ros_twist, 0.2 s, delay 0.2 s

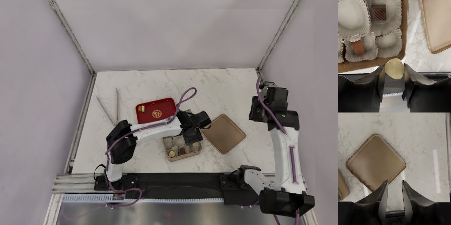R 247 -339 250, 66 -9 -75, -13 -99 0, 23. L 177 -85 109, 25 -18 -95, 24 -94 24, 29. Camera -164 13 974, 51 3 -86, 0 -100 -3

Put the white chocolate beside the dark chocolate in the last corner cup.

right_twist: {linear: {x: 0.000, y: 0.000, z: 0.000}, angular: {x: 0.00, y: 0.00, z: 0.00}}
right_gripper: {position: 0.023}
left_twist: {linear: {x: 0.002, y: -0.002, z: -0.129}, angular: {x: 0.29, y: 0.13, z: 0.00}}
left_gripper: {position: 0.023}
